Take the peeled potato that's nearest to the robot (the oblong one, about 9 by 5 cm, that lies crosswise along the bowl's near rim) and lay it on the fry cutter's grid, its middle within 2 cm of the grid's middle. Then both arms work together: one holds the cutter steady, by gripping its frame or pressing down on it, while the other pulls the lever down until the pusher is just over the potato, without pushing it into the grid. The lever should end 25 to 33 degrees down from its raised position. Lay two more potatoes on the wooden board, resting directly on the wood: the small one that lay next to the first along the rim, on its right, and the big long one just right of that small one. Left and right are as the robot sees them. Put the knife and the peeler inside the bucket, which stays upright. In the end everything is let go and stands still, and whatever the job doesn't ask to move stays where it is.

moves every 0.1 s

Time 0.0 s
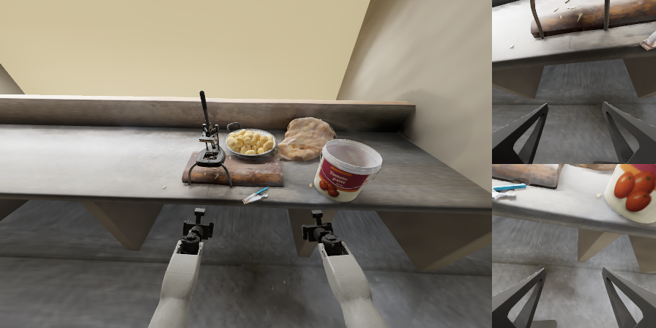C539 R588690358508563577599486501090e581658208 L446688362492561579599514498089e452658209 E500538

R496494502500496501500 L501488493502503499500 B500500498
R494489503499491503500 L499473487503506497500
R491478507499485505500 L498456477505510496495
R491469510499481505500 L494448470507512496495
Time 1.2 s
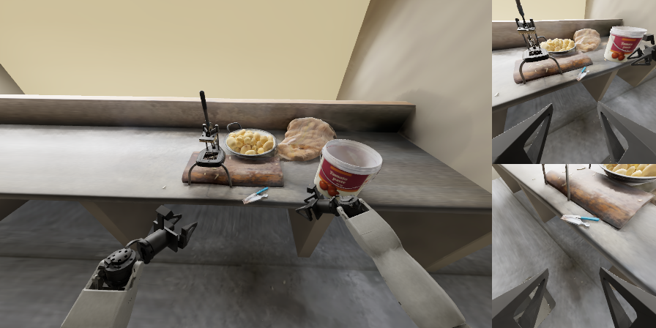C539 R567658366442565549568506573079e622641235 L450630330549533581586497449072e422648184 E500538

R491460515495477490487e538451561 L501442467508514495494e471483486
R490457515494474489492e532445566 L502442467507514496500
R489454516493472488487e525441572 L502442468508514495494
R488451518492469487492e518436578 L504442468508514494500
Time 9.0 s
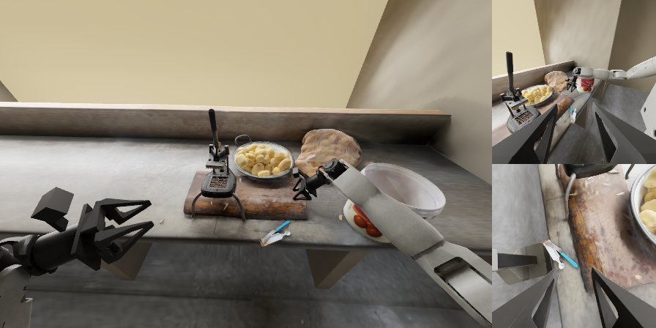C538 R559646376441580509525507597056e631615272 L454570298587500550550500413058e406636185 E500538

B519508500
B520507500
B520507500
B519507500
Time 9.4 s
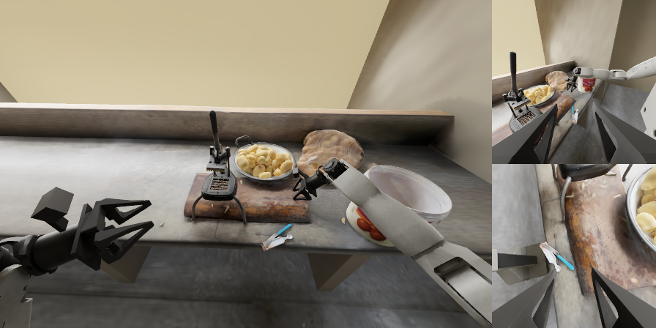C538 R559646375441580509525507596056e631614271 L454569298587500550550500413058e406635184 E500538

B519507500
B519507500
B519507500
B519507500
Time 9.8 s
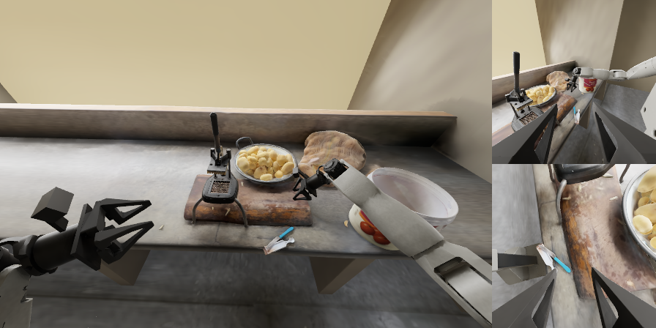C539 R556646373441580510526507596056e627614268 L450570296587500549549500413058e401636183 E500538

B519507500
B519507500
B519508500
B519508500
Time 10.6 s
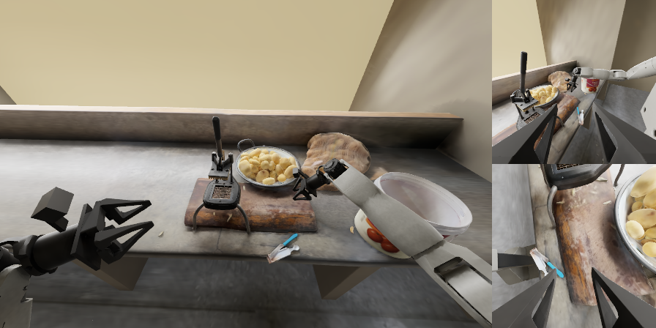C538 R557645378441580509525507597056e629614273 L452569300587500550550500413058e404635186 E500538

B519507500
B519507500
B519507500
B519507500
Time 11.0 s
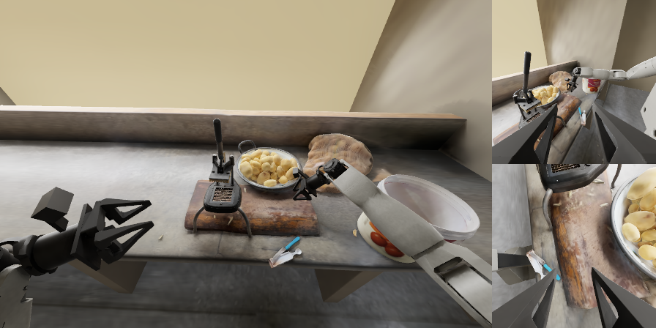C539 R556644376441580510526507596056e626612271 L450567300587500549549500413058e400633187 E500538

B519507500
B519507500
B519507500
B519508500
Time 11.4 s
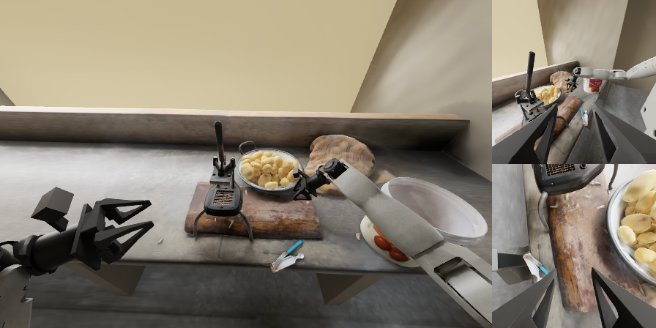C539 R561647374441580510526507596056e632615269 L455571298587500549549500413058e406637185 E500538

B519508500
B519508500
B519507500
B519507500
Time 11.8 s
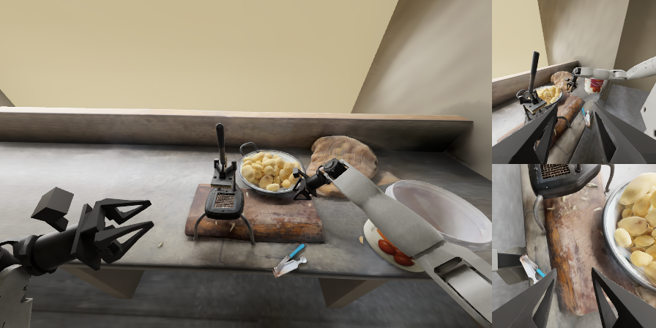C538 R558644376441580509526507596056e629613271 L452568299587500550550500413058e404634185 E500538

B519507500
B519507500
B519507500
B519507500
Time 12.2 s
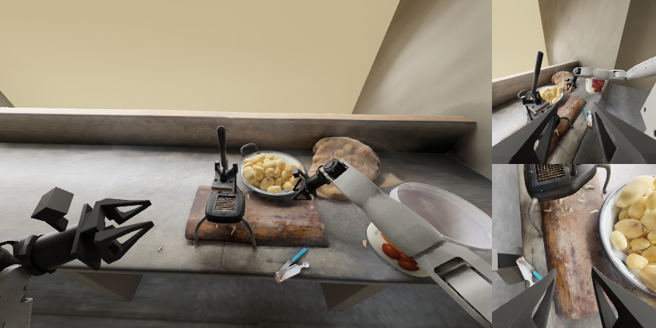C539 R559648376441580509525507596056e630616272 L453571299587500550550500413058e405637185 E500538

B519507500
B519507500
B519507500
B519508500
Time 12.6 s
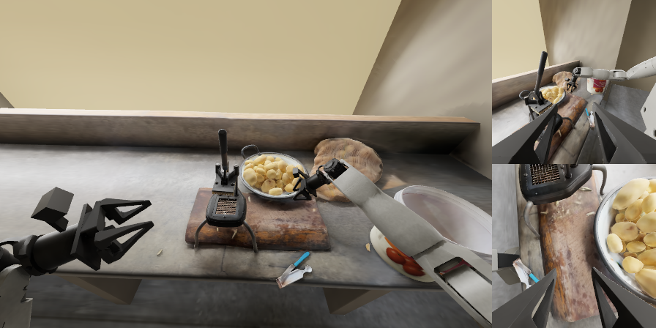C537 R559646377441580510526507596056e629614271 L453569300587500549549500413058e403635187 E500538

B519508500
B519508500
B519507500
B519507500
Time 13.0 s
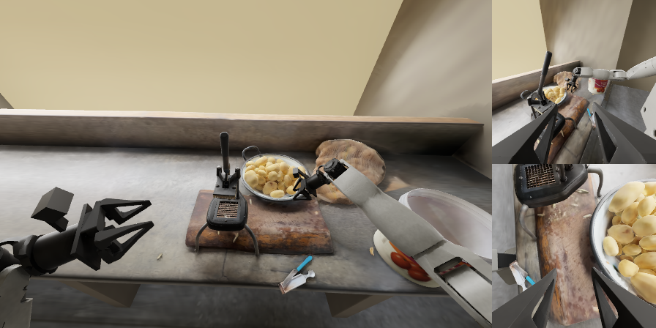C538 R556647378441580509526507596056e627615273 L451571301587500549549500413058e402637188 E500538

B519507500
B519507500
B519507500
B519507500
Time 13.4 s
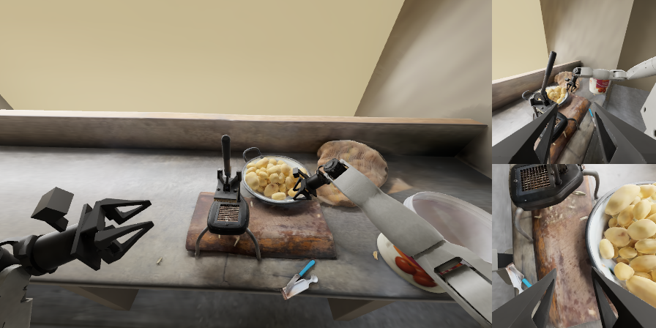C539 R559648376441580510526507596056e630616270 L453571299587500549549500413058e404637186 E500538

B519507500
B519507500
B519507500
B519508500
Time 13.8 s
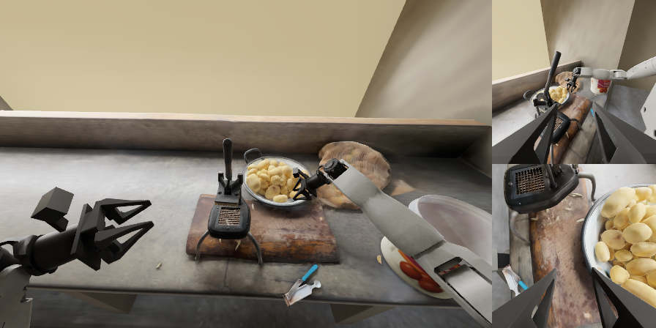C538 R556647377441580509526507596056e627616272 L451571300587500549549500413058e402637187 E500538

B520508500
B520508500
B520507500
B519507500
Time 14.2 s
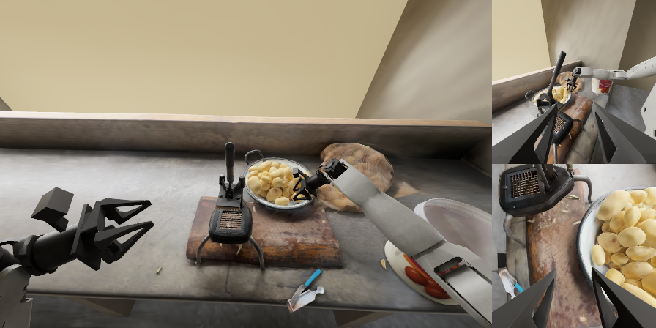C538 R558646377441580508524507597056e630615273 L453570298586500551551500414058e406636184 E500538

B519507500
B519507500
B519507500
B519507500
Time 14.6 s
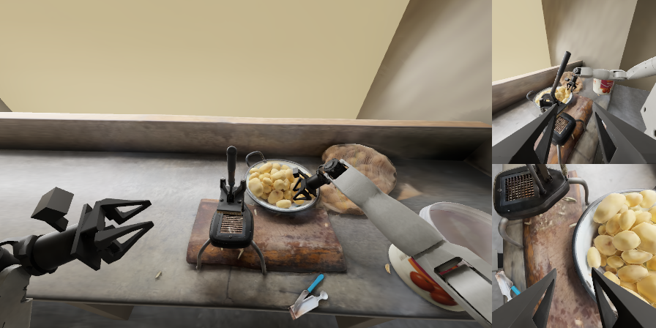C538 R558648379441580508524507597056e632616275 L454571299586500551551500414058e408637185 E500538

B519507500
B519507500
B519507500
B519508500
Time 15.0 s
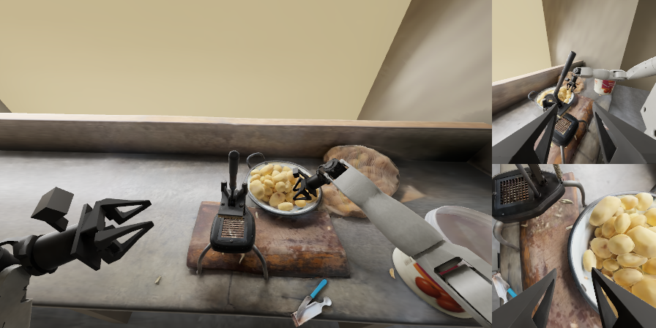C537 R557644377441580509525507596056e629612272 L452567299587500550550500413058e404633186 E500538

B519508500
B519508500
B519507500
B519507500
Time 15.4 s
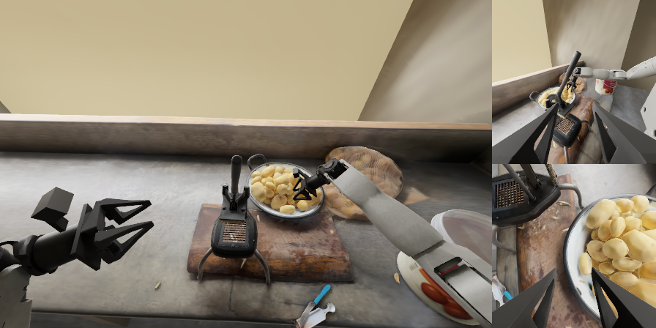C538 R555648375441580510526507596056e625616270 L448572299587500549549500413058e399638186 E500538

B519507500
B519507500
B519507500
B514506500
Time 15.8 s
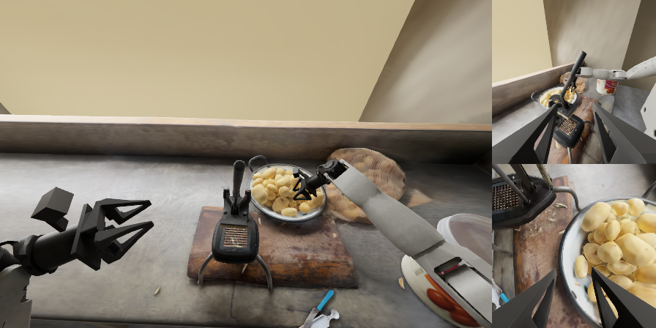C538 R558646374441580510527507596056e629614268 L452569298587500549549500413058e402636185 E500538

B510504500
B505503500
hold
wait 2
R500510500
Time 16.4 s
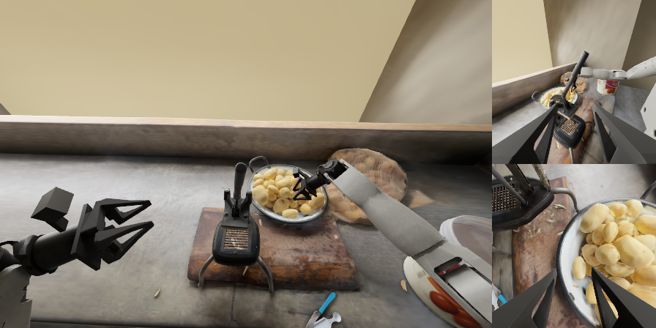C538 R556647375441580509524507597056e629616270 L452571296586500550550500414058e404637183 E500538

R501520500
R501532500
R501541499
R500538499
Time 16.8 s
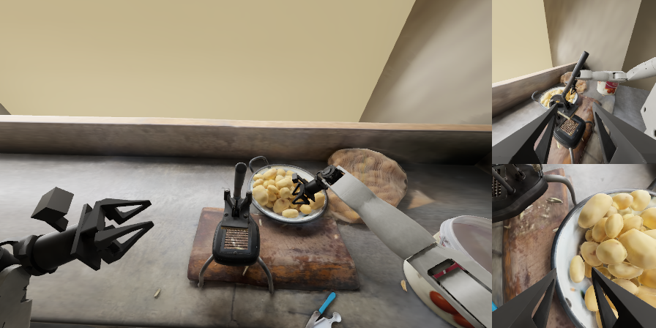C538 R557658376441580509525507597056e626618269 L452571296586500550550500414058e404637183 E500538

R499537499
R500537500
R501537500
R500536498
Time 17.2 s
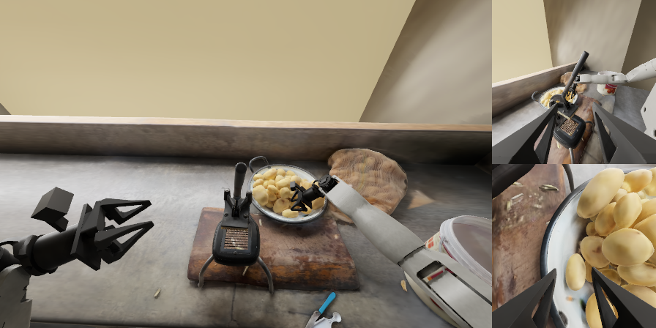C538 R558671376441580509525507597056e623622269 L452571296586500550550500414058e404637183 E500538

R499531498
R498525499500501500500
R498516499
R499513498
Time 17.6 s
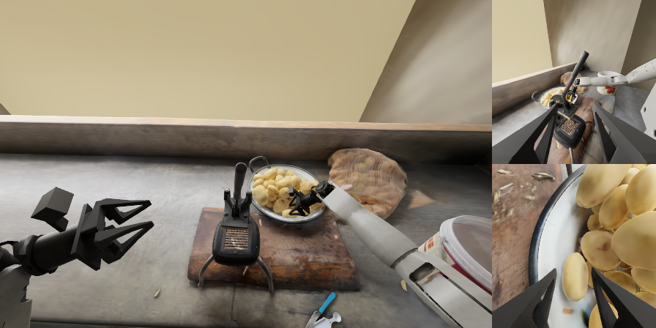C538 R558679376441580510525507596056e620624268 L452571296586500550550500414058e404637183 E500538

R500512499
R500513499
R499512498
R498511498
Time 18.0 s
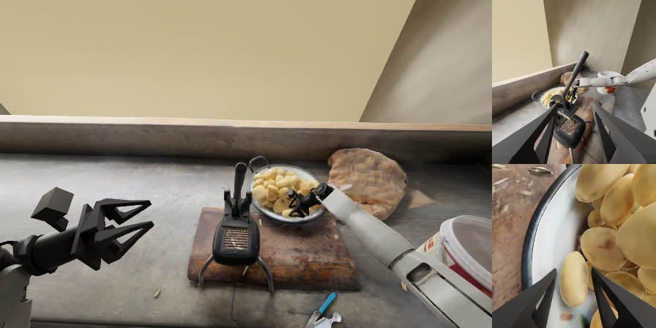C538 R558683376441580510526507596056e619625268 L452571296586500550550500414058e404637183 E500538

R499511499
R499510499
R499510498
R499506498499500500474
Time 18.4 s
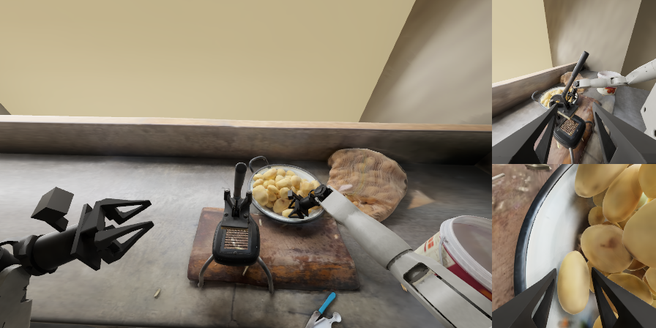C538 R558686377441580510526507596052e618626268 L452571296586500550550500414058e404637183 E500538

R499504498499500500474
R499502499500500500481
R499502499500500500481
R499503498499500500481
R499502499
R499502499
R499502499
R499502499
R499502499
R500502499
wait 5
R500489499
R499477499
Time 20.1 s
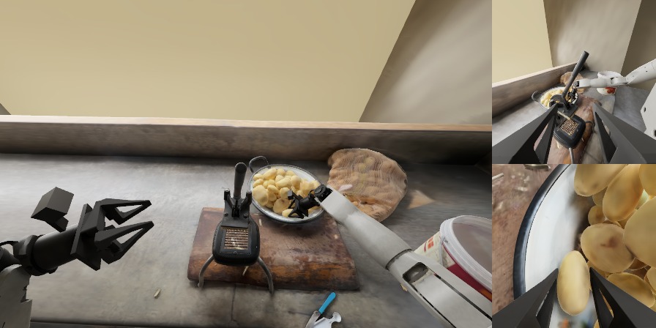C538 R557685376442581509526508596049e618626268 L452571296586500550550500414058e404637183 E500538

R496458494501499502490
R492441490503498505490
R488441478505497510490
R484448468506496515490
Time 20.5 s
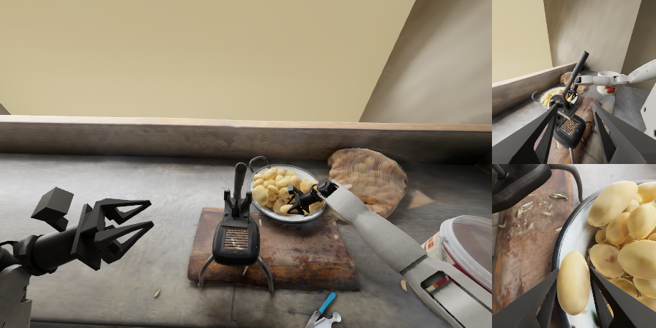C538 R551666369433574509522507597049e624625263 L452571296586500550550500414058e404637183 E500538

R478458457506495517490
R476466452505495516490
R472469450505494517490
R470468451506494518490
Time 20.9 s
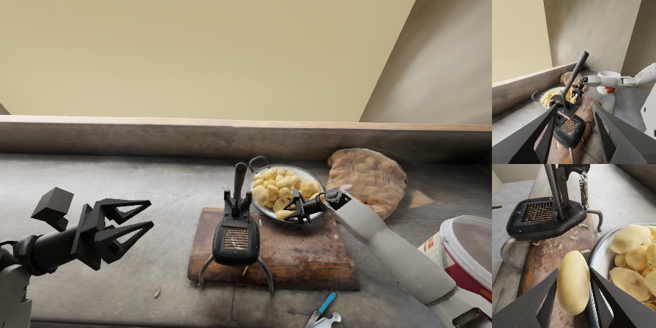C538 R541654350417556508513506599049e630630248 L452571296586500550550500414058e404637183 E500538

R470475450506495517490
R469480447506495517490
R466490450505495515490
R464493455504496514490e485520465
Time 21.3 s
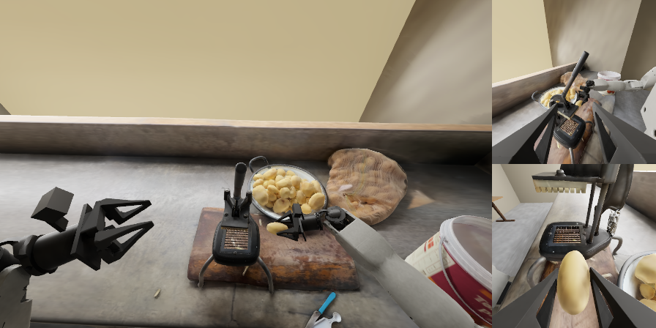C538 R528649331407537505505501600049e629636234 L452571296586500550550500414057e404637183 E500538

R467495475503498509490e482517482
R473495492502500504490
R487493504
R498488508
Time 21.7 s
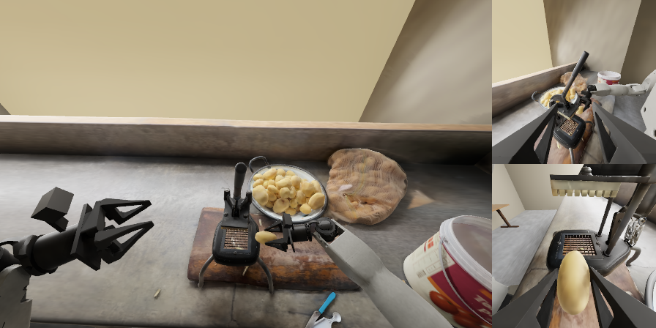C538 R518651325405531503504502600049e623641229 L452571296586500550550500414057e404637183 E500538

R503489507
R504491506
R504491505
R503491505
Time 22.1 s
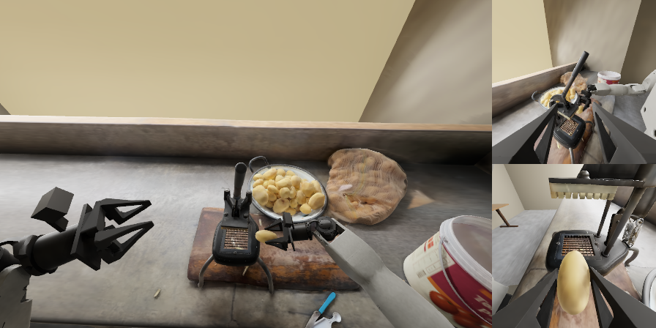C538 R519650326405531504504501600049e623641229 L452571296586500550550500414057e404637183 E500538

R502492504
R501495502
R501498501
hold
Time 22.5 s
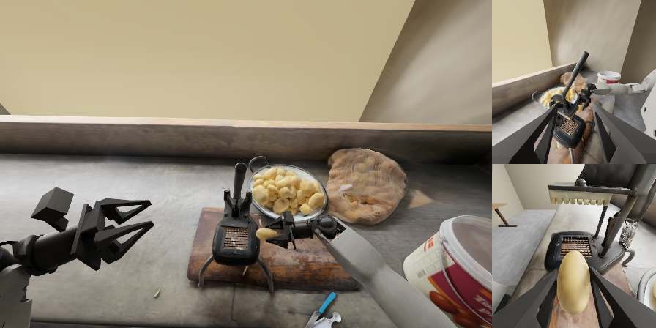C538 R519648326405531504505500600049e623640230 L452571296586500550550500414057e404637183 E500538

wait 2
R489500501
R478501502
R468502505
R460502503499501501490
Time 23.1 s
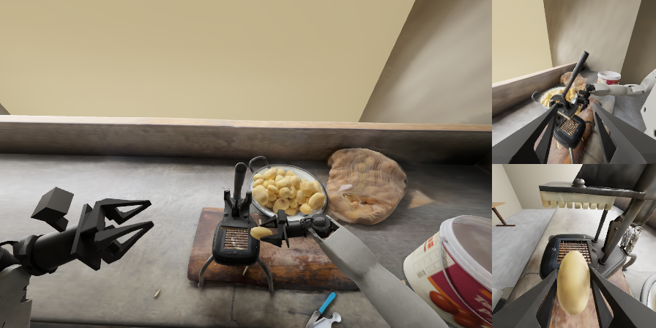C538 R512648328405531506506499600049e619642233 L452571296586500550550500414057e404637183 E500538

R461502504
R466502503
R471501504
R476501504500501500490
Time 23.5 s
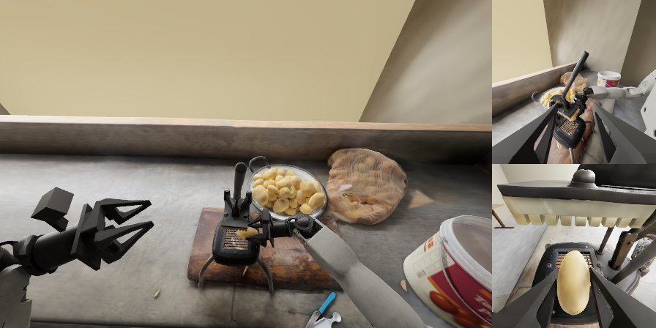C538 R499649329405531506506500600049e611645236 L452571296586500550550500414057e404637183 E500538

R481502503
R486502501
R490505501
R492507501
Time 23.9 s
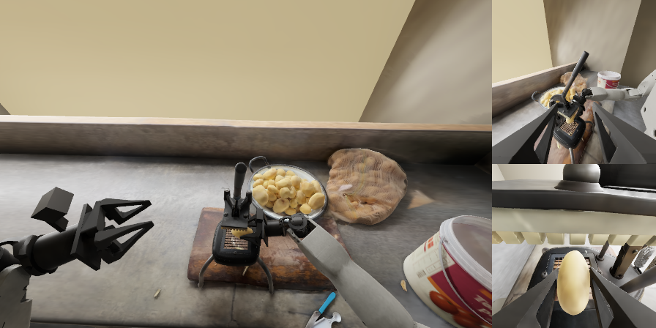C538 R495649330405531507508499600049e607647237 L452571296586500550550500414057e404637183 E500538

R492507501
R492507500
R493507500
R493506500
